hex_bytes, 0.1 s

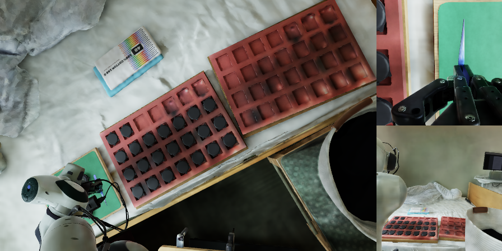R -577 1066 -149, 8 99 -13, -88 1 -48, 7. Camera 1137, -20 98 9, 98 20 0

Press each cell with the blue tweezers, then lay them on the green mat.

800800800800800800FFF
